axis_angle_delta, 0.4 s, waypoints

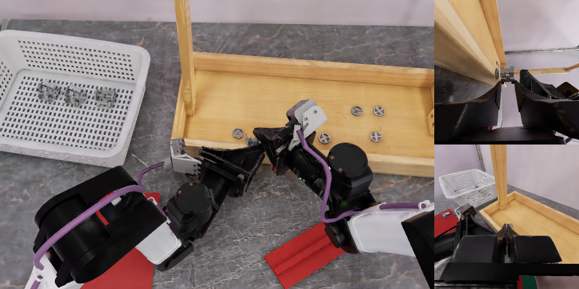R 390 -68 123, 74 67 -4, 67 -74 -1, 0. L 370 -64 78, 89 -45 -3, 2 -3 100, 31. Camera -23 -3 841, 47 2 -88, 3 -100 0

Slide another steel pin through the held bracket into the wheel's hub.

right position: -0.1 0.0 -0.3; rotation: -0.52 0.85 0.02 0.8; gripper: 1.5
left position: 0.1 0.1 -0.1; rotation: 0.06 0.16 0.98 0.5; gripper: 0.0
